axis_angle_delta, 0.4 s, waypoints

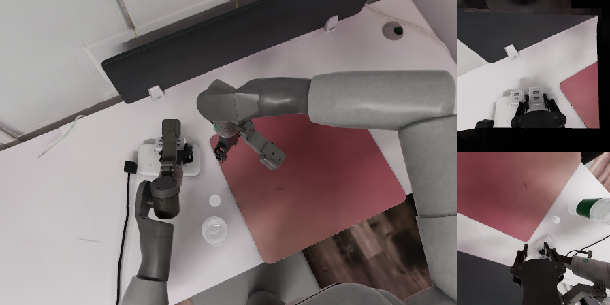R 445 -54 157, -5 2 -100, -57 82 4, 43. L 534 59 52, 64 -27 -72, -40 -92 -1, 35. Camera 190 53 1038, 27 -11 -96, -39 -92 0

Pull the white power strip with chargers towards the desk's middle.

right position: 3.0 -4.0 0.7; rotation: -0.07 0.05 -1.00 43.1; gripper: 4.4
left position: 0.2 -0.4 -0.3; rotation: -0.74 -0.60 -0.30 0.9; gripper: 4.8
